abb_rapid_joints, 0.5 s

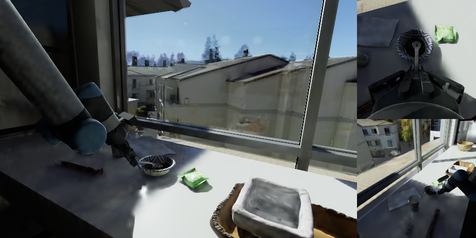R joints -192 -78 139 -179 -95 9, 495 10 75, 44 -18 -88, -37 -93 0, 10. Camera 14 -456 380, 85 49 -22, 50 -86 2
MoveAbsJ [-192.1,-78.1,139.0,-179.0,-94.7,8.7], vmax, fine, tool0;
g_MoveTo 9.9;

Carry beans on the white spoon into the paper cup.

MoveAbsJ [-194.8,-74.8,100.4,-111.0,-88.0,6.7], vmax, fine, tool0;
g_MoveTo 0.2;
